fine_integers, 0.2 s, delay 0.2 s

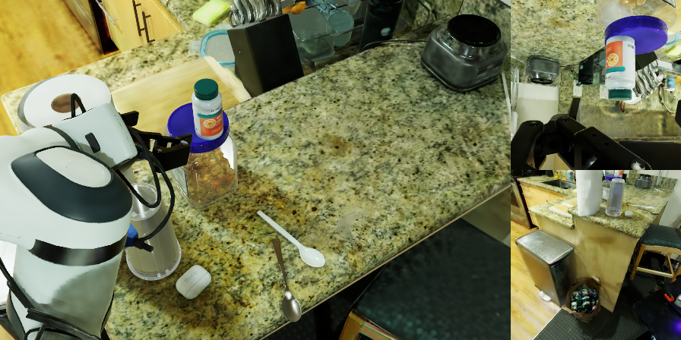R 685 98 302, 74 -46 -49, 52 85 -1, 88. Camera 173 2 839, 62 -5 -78, -5 -100 2
68467,9769,30249,5644,20289,-3456,8820

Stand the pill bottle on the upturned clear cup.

72094,8010,30555,5617,21975,-2717,8820
